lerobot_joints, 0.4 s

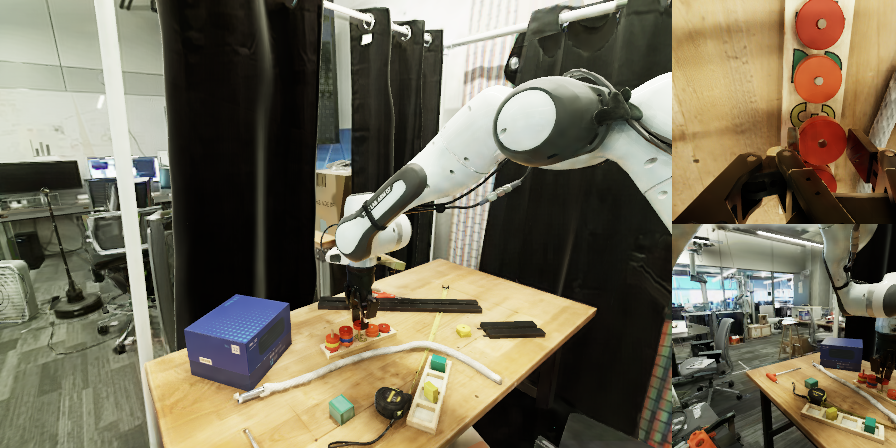R joints -17 38 8 -97 -5 134 -83, 665 -114 63, -1 0 -100, -96 26 1, 35. Camera 136 473 532, 70 -67 -24, -69 -72 -2
{"j1.pos": -16.7, "j2.pos": 38.1, "j3.pos": 7.5, "j4.pos": -97.3, "j5.pos": -5.0, "j6.pos": 134.3, "j7.pos": -82.6, "grip.pos": 43}

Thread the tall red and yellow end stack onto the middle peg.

{"j1.pos": -16.6, "j2.pos": 38.7, "j3.pos": 7.4, "j4.pos": -96.4, "j5.pos": -5.0, "j6.pos": 134.1, "j7.pos": -82.3, "grip.pos": 27}
